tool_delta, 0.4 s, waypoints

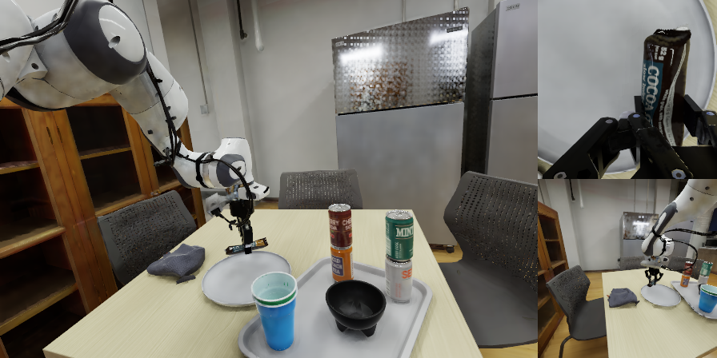R -118 396 769, -3 100 -2, -27 1 96, 38. Camera 464, -3 23 97, 99 12 0

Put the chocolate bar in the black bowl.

R455390420497515531499
